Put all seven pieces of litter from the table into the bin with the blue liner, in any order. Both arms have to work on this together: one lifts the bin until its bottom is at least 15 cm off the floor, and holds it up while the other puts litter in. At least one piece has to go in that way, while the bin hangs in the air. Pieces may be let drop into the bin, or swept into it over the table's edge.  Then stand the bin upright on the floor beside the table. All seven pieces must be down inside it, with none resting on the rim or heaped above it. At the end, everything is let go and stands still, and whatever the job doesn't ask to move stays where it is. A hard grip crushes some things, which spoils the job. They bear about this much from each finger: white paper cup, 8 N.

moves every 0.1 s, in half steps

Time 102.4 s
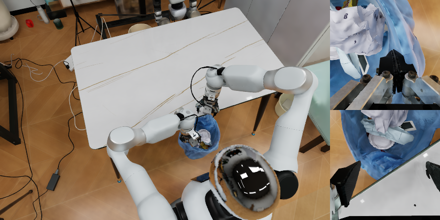C561 R558795401498599487404502529085e615664366 L535831374514599498418510444004e452725333

R496378520470502513500
R496380520468502513500
R498430518483502507500e508514507
R501480521e509510505
R500502500
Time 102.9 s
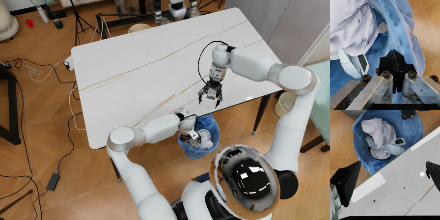C561 R557773404490594467405500530085e618665366 L535831374514599498418510444004e452725333

hold
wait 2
L496528492
L492558485
L489576475500500500497
L493550483e492542485
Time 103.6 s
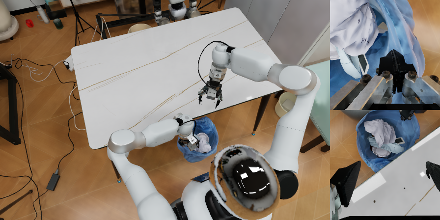C561 R557773404490594467405500530085e618665366 L533841371514599498418511444004e452731332

L492546485e493546483
L495558484
L491572476
L493550483
L492548485
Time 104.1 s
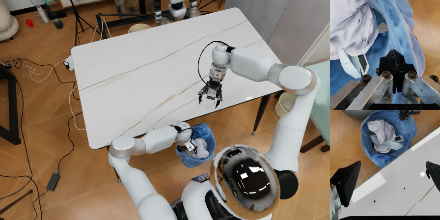C561 R557773404490594467405500530085e618665366 L532854368514599498418511444004e452739329

L492558485e499546479
L488572473e499558472
L494550479
L496546486501496498497
L494558485
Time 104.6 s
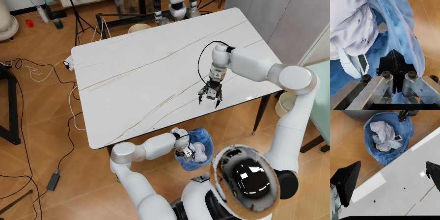C561 R557773404490594467405500530085e618665366 L530868364515599500419512443004e452750324

L486574472
L489550482
L492546485498496499497e505538478
L495556484e507546471
L490572472498494499497
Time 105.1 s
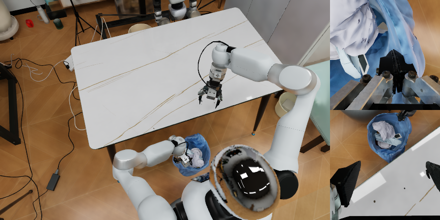C561 R557773404490594467405500530085e618665366 L528881360515599499420512441004e453758320

L492548480
L492546485500496500497
L493558483502494501497
L488572471499492502497
L493548477e509536471
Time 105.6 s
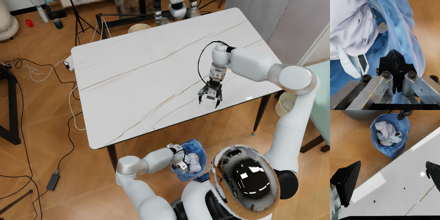C561 R557773404490594467405500530085e618665366 L525897354515599499423511437004e456766315

L493546483500494500497e508536469
L494556481501490498497
L487570470500490500497
L492546479500494500497
L495546484500494500497
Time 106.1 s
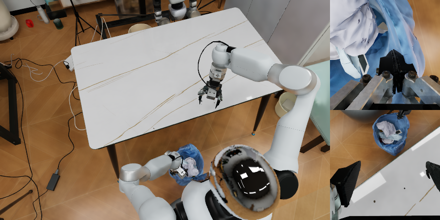C561 R557773404490594467405500530085e618665366 L522910348515599500427511432004e458774308

L494558487500492500497
L491570476500492500497
L490570480500494500497e540542469
L492566487499494502497e545540473
L496546492
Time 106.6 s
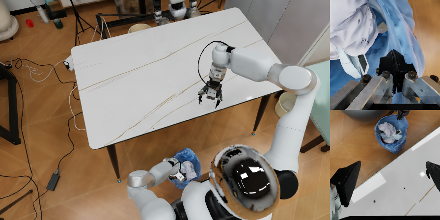C561 R557773404490594467405500530085e618665366 L520926344515599501432511428004e468782302

L499536497
L499534504
L501534503
L501528498
L498522499
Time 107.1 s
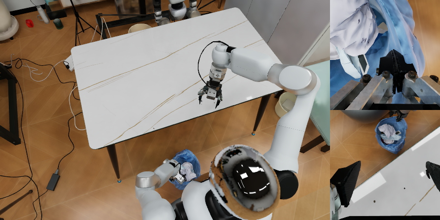C561 R557773404490594467405500530085e618665366 L520934344515599502432512427004e476786302

L498518499
L502516501
L504514501
L504514499
L502512501
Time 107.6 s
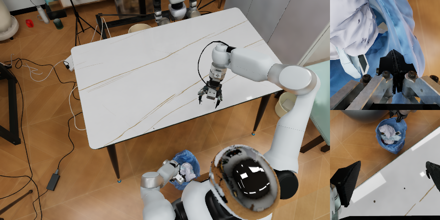C561 R557773404490594467405500530085e618665366 L520937345515599502432512427004e482787302

L502508501
L501504498e507506492
L501502496
L502502494
L499502496
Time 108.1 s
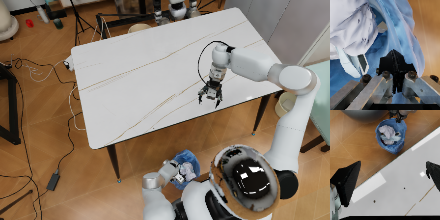C561 R557773404490594467405500530085e618665366 L521938345515599502432512427004e483788301

L499502496
L499502496
L499502496
L499502496
L499502496
L496500492498500499540
L492500487497500501540
L488452492498500499540
L489404503501500498530
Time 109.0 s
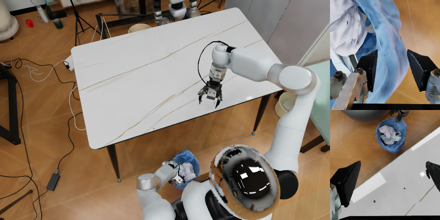C561 R557773404490594467405500530085e618665366 L515934341512599499432508427047e475786299

L501376515504502495518
L523372514502502492508
L523374507502502492500e414462480
L506376508e421462476
L510424508
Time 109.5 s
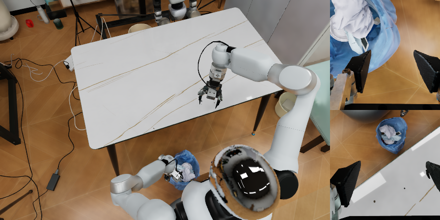C561 R557773404490594467405500530085e618665366 L512906342514599500432509427059e450776296

L520468511
L513492506
L504496506
L504496506
L503496505
L503498505
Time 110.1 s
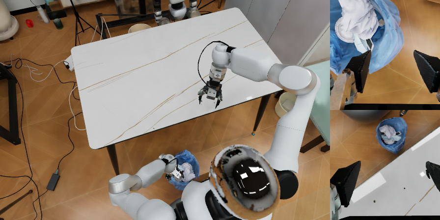C561 R557773404490594467405500530085e618665366 L514904343515599501432511427059e448775296

L501498504
hold
hold
hold
hold
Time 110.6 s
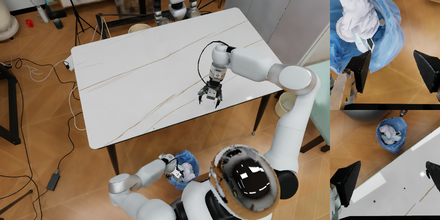C561 R557773404490594467405500530085e618665366 L514903343515599501432511427059e448775296

hold
hold
hold
hold
hold
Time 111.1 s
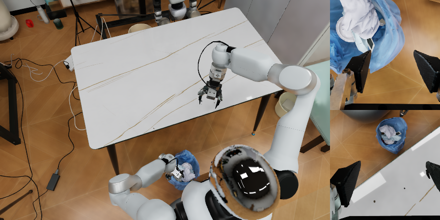C561 R557773404490594467405500530085e618665366 L514903343515599501432511427059e448775296

hold
hold
hold
hold
hold
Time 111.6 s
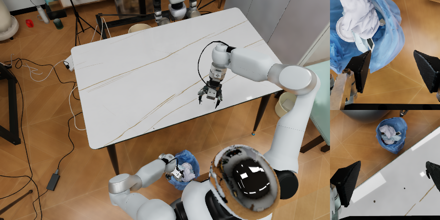C561 R557773404490594467405500530085e618665366 L514903343515599501432511427059e448775296

done
